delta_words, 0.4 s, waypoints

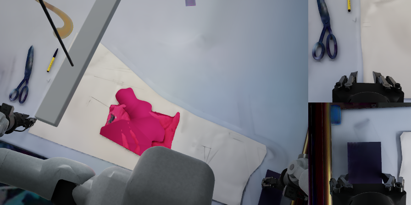R 481 1497 155, -3 99 -9, -94 0 35, 80. L -530 1491 464, 15 91 39, 93 1 -37, 39. Camera 1542, 0 94 34, 100 0 0

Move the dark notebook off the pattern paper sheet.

R right 1 down 34 tipaway 0 close 15 L right 0 tipaway 0 open 1
